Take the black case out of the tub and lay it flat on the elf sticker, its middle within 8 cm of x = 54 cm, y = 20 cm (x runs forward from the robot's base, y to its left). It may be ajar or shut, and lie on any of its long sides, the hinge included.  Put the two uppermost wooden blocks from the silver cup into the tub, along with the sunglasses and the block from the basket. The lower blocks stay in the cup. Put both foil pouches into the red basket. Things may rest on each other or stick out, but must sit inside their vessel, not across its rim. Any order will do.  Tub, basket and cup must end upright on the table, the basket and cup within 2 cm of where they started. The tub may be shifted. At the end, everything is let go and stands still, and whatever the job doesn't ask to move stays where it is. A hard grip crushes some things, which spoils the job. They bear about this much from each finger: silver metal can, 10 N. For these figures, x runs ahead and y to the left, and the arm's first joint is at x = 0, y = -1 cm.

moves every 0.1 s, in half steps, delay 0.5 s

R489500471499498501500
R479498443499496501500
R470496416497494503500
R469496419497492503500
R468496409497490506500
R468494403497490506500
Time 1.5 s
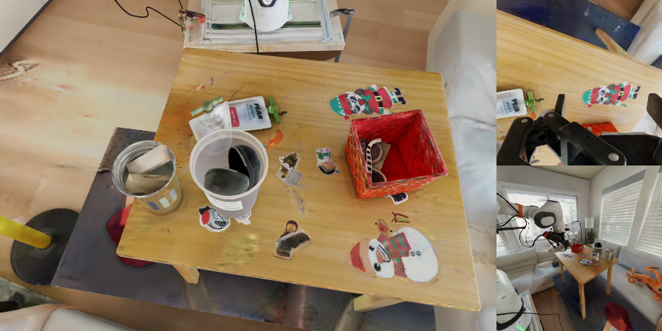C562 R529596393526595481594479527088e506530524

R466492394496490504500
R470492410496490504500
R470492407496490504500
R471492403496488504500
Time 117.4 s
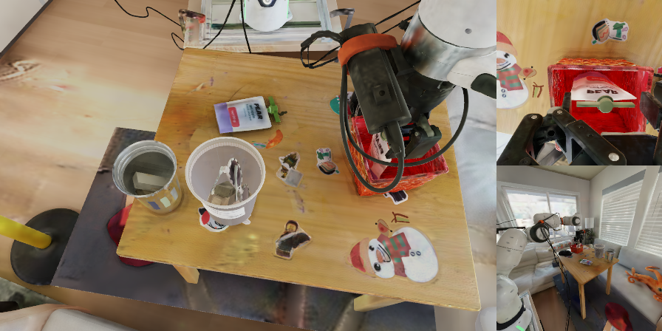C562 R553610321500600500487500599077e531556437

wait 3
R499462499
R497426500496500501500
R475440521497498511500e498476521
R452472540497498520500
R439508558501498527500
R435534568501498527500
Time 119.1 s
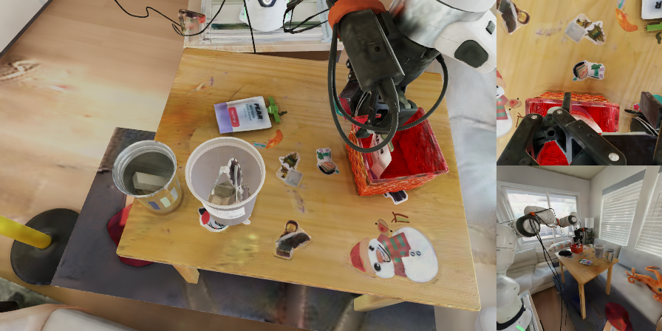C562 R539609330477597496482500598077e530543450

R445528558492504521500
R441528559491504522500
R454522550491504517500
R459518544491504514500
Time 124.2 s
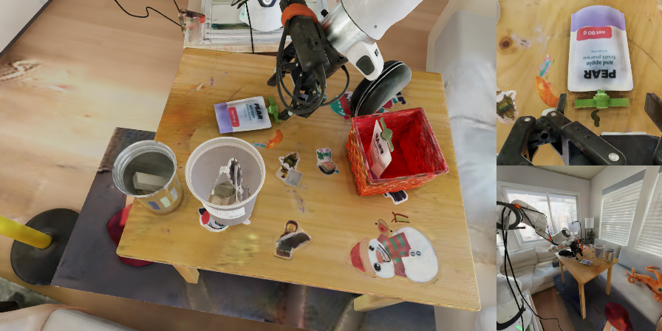C562 R511632354443581489478498597085e522531469

R497526500496498496500
R500520500496500496500
R501514501494500497500
R501512501494500497500
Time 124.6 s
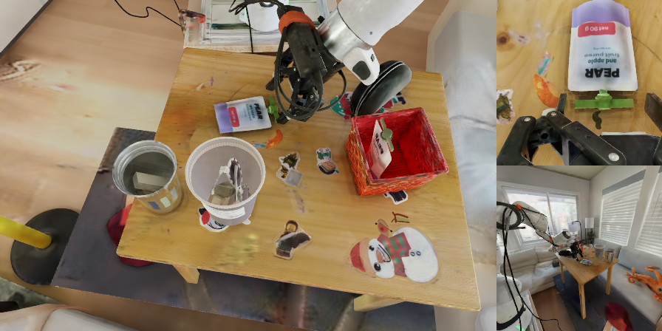C562 R510635354443581488477498597085e523532468

R501510501493500496500
R503510500494500494500
R501508504
R500504506
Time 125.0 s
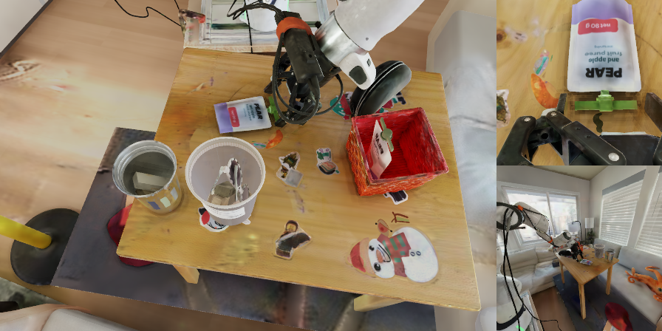C562 R509637354443581489476497597085e523532468

R500500506
R501496504
R501494504
R501494504
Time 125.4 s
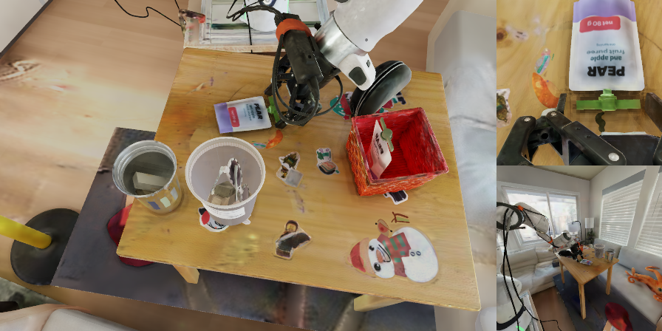C562 R510638354444582487476499597085e523532467

R501496504
hold
hold
hold
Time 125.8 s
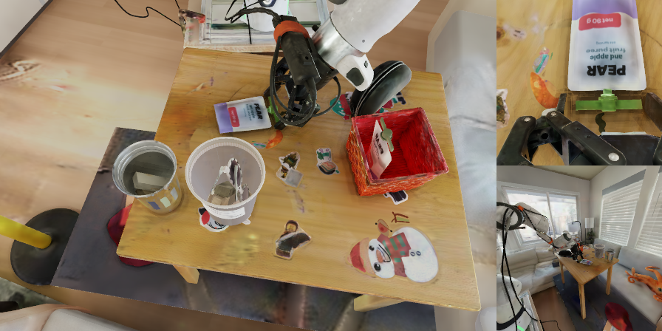C562 R509639354445582487477500597085e523532468

hold
R501500499501500501460
R500500497501500501460
R499500499501500501460
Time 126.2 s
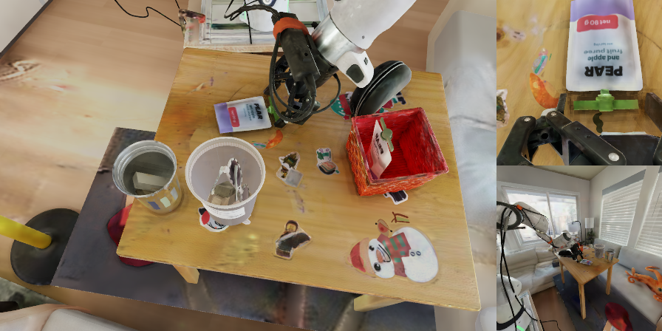C562 R509638354445582486477501597085e522532469

R497500497501500501460
R499502499501500501460
R499502499501500501460
R499502499501500501460
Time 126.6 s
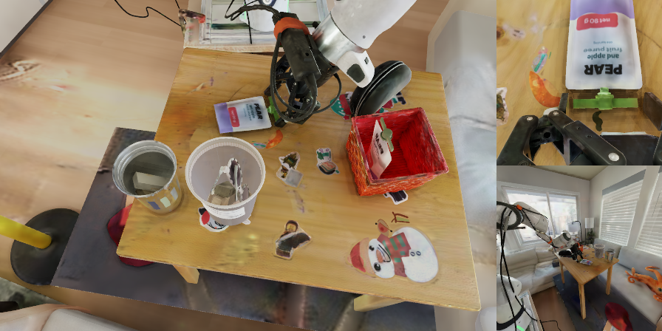C562 R510638355445582486476500597072e522532469

hold
hold
hold
hold
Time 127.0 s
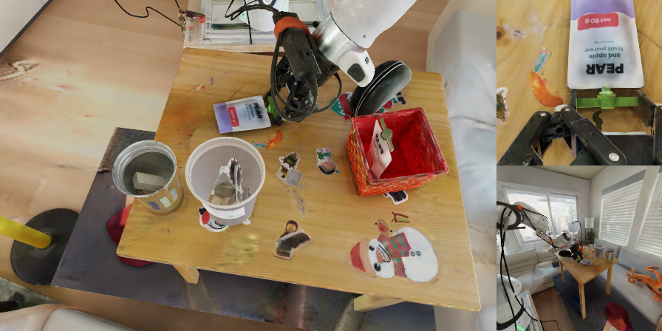C562 R510638354445582486476500597065e522532469

R501474499
R506444500
R507414499
R510390499
R508374503
R508368506
R508402509
R510440510502498496490
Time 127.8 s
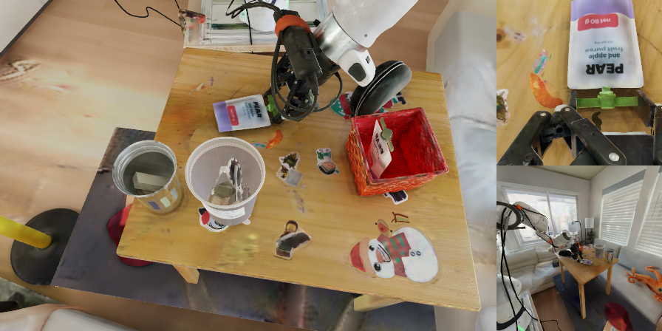C562 R510635354444581487477500597065e522531470

R512474510503498494490
R512492510503498494490
R511494509503498494490
R511494509503498494490
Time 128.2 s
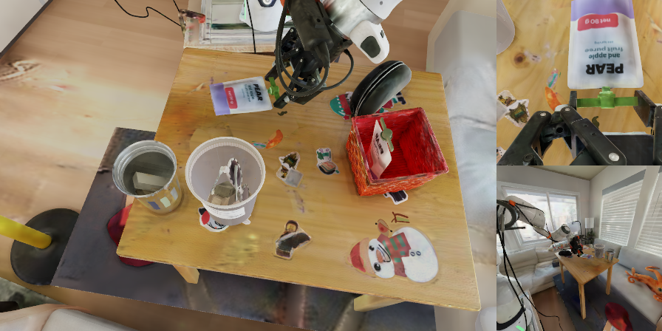C562 R509618353442581486477501597065e520530473

R510492507
R506492506
R500492503
R499494501
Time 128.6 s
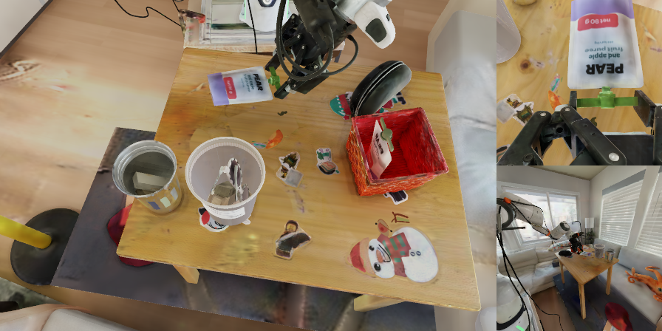C562 R510615354443581486477501597065e519529475

hold
hold
hold
hold
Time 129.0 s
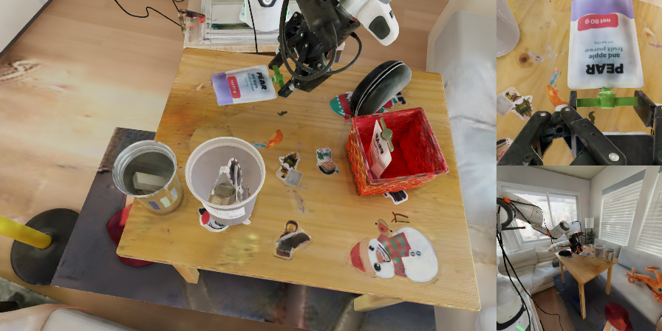C562 R511615355445582486476500597065e518529476

hold
hold
hold
hold
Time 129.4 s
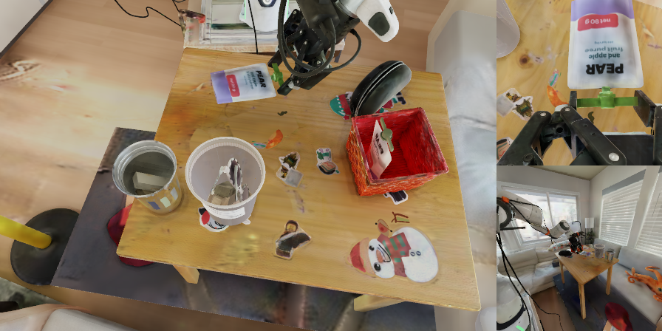C562 R511614355445582486476500597065e518529476

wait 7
R537476484500500486490
R576450469501500469490
R609422455502500456490
R623404444501498452490
R626400438503498451490
R628404434503498451490
R626408432504498452490
R625412428504498452490
R623412427503498453490
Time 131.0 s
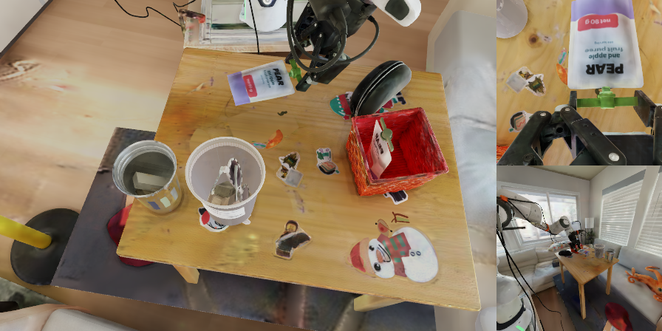C562 R524607352463592487477504597065e519529475

R624412424503498453490
R624412424501498452490
R621412424503498451490
R606424426504498452490
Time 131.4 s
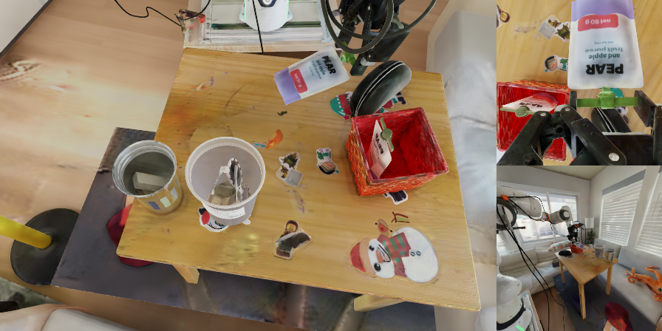C562 R541594347486598488479509597065e522531471

R591436427504498455490
R560460438502498468490
R542478440505498465490
R534490443509500461490
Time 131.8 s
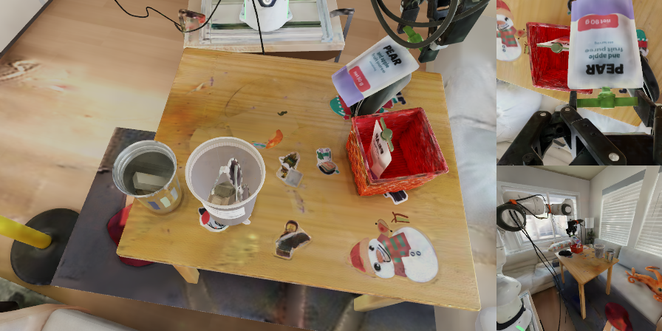C562 R564579339517598490483513598065e526536460

R518508444514500454490
R501528443517500454490
R491556450515500461490
R490574457514500468490
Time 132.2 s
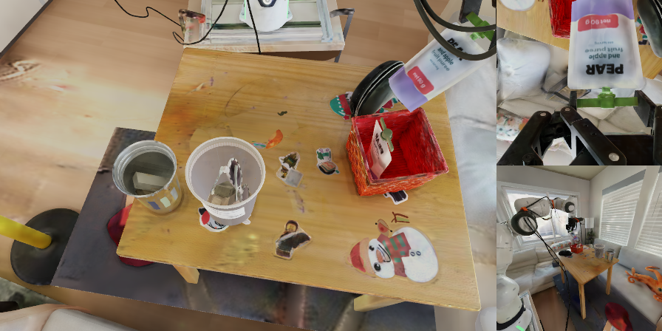C562 R575572334535593493484514598065e527543450

R495558472509500478490
R499562482506500486490
R502568487504500490490
R500578489504502493490
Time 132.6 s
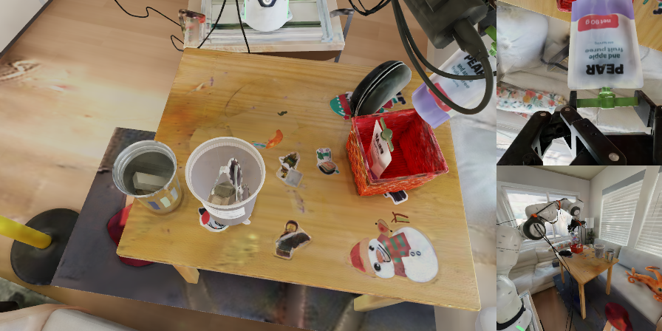C562 R578575327557582501487508599065e524551440

R499586490503502494490
R496584490502502496490
R496574493502502496490
R497562494
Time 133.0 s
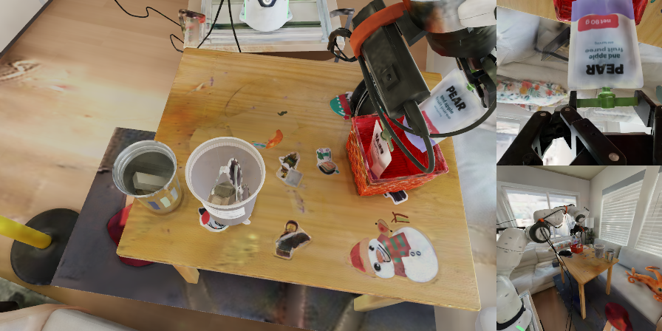C562 R578586324563578506486503599065e522555436

R497548494500504497490
R497538494
R497530494
R497524494
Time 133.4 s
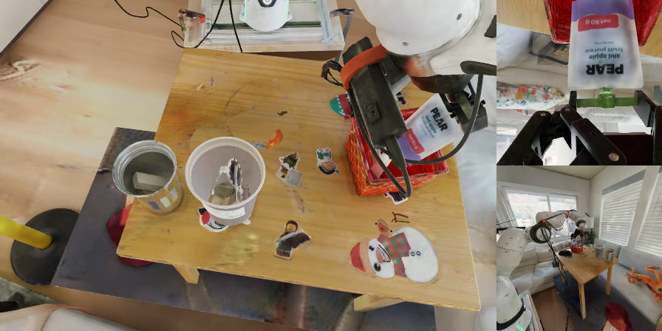C562 R578598324563577509486500599065e523555436

R497522494
R497520497
R497514497
R497512497
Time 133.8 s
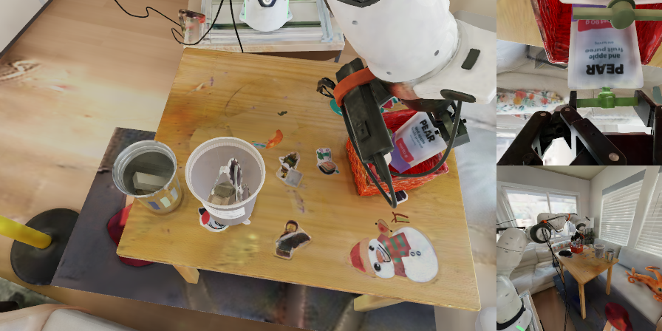C562 R578605324563577510486498599065e523555436

R497510497
R497508497
R497504497
R497502497497502497520
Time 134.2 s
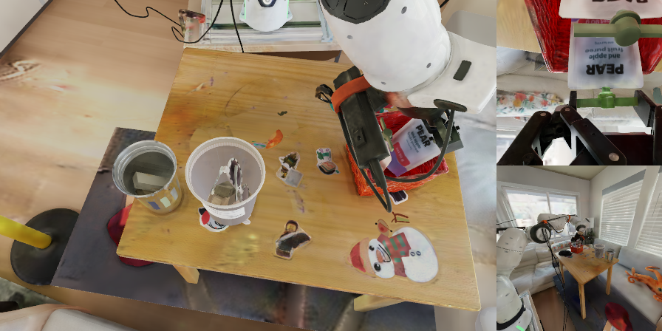C562 R578608324563577510486498599065e523555436

R497502497497502497520
R496502498497502497520
R496502498497502497513
R496500498
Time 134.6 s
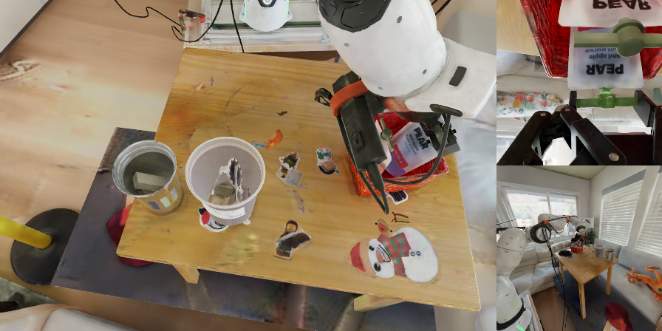C562 R578609324563577510486498599065e523555436

R496498501
R496496501
R497496503
hold
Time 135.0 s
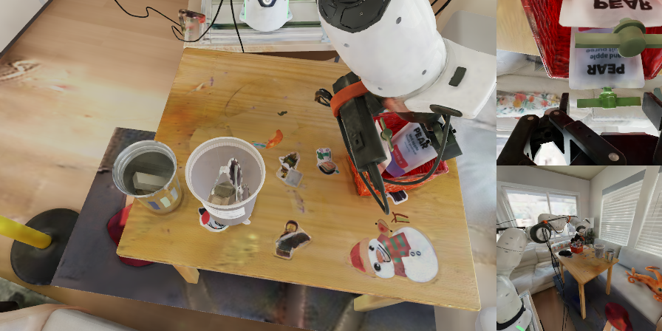C562 R578610324563577510486499599083e523555436

hold
hold
hold
hold
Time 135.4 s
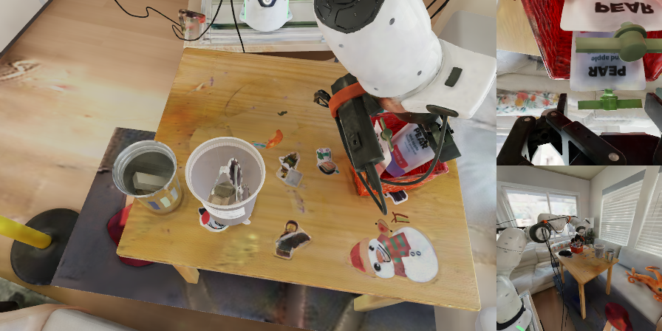C562 R577610324564576509487500599085e523554437

hold
hold
hold
hold
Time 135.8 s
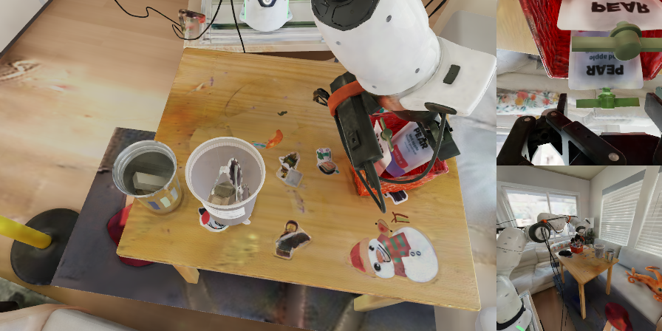C562 R577609324564576509487500599085e522554437

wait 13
R483474494
R466448494
R463418493
R463398499
R477384502
R489378503
R499416501506502503500
R503458497506502503500
R503492497507502502500
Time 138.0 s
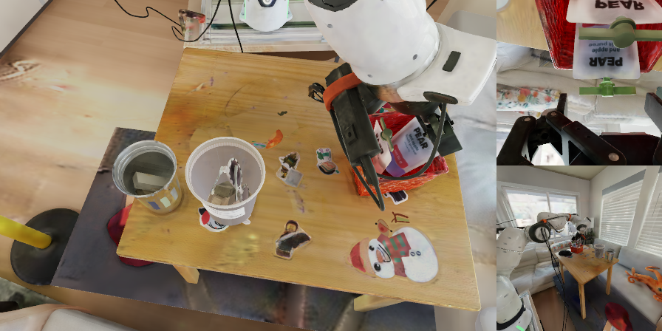C562 R573601323565576507487502599085e521554437

R501508499507502502500
R501508501507502502500
R501502504507502502500
R500496506506500500500
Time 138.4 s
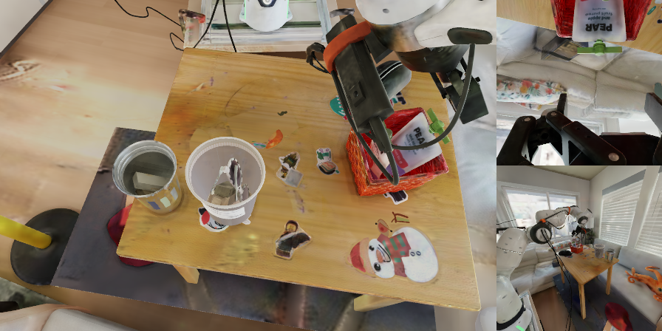C562 R571584323565576506487504599085e519555435

R500494503
hold
hold
hold
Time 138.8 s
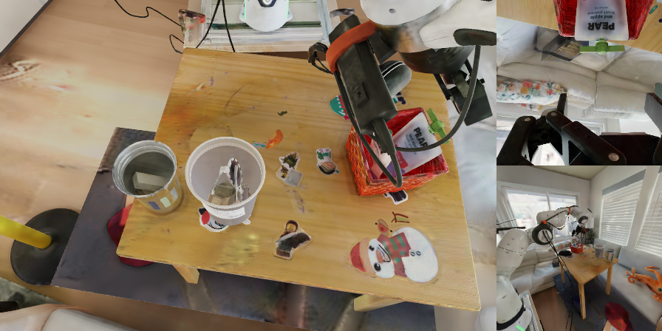C562 R572586322564576507487502599085e519557434

hold
hold
hold
hold
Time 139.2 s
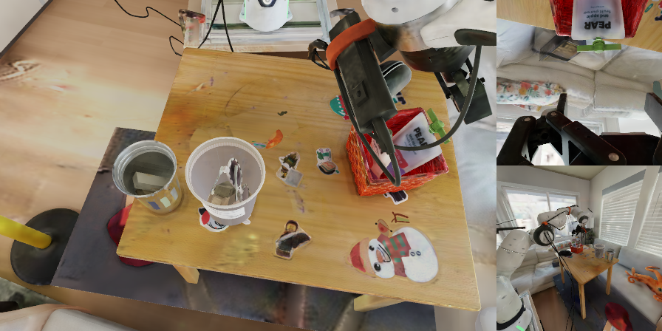C562 R571585323564576508487500599085e519559433

hold
hold
hold
hold
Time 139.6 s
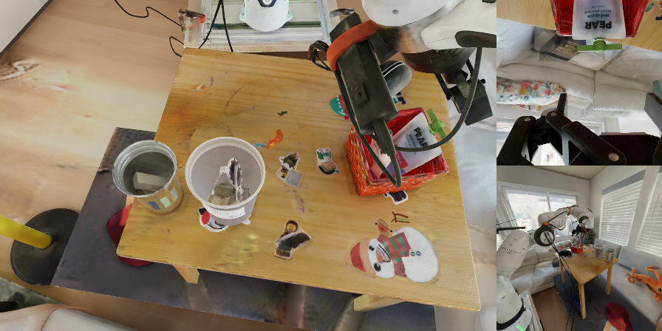C562 R572585323564576508487500599085e519559432

hold
hold
hold
hold
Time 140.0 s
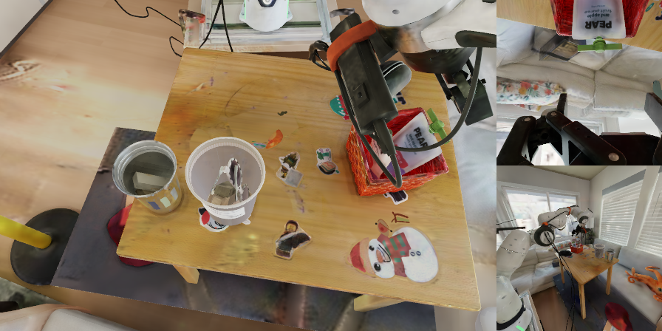C562 R572585323564576508487500599085e519559432

hold
hold
hold
hold
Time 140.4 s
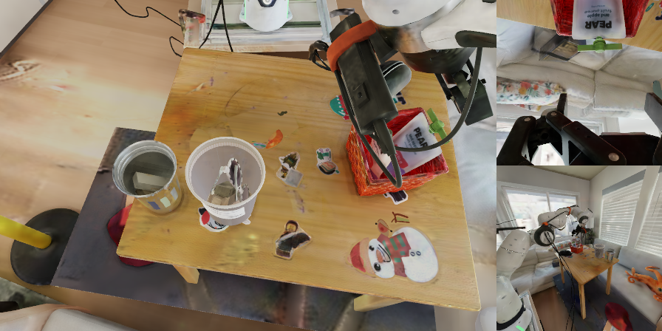C562 R572585323564576508487500599085e519559432

done
